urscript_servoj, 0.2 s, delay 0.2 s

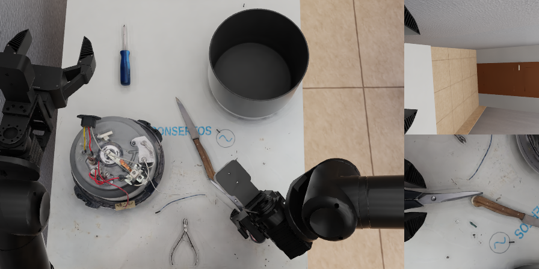R joints -95 -47 121 -130 -121 33 -49, 295 -102 57, 20 17 -97, 68 -73 1, 33. L joints -16 10 3 -134 10 71 -4, 584 233 282, 95 -12 -28, -13 -99 -3, 94. Camera 211 -11 1018, 24 0 -97, -1 -100 0
servoj([-1.6510, -0.8288, 2.1075, -2.2771, -2.1204, 0.5753, -0.8489]) # right
rq_move(167) # right
servoj([-0.2722, 0.1694, 0.0437, -2.3464, 0.1709, 1.2465, -0.0638]) # left
rq_move(0) # left

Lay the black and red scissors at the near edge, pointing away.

servoj([-1.5245, -1.0290, 2.1205, -2.4343, -2.2267, 0.1834, -1.1225]) # right
rq_move(255) # right
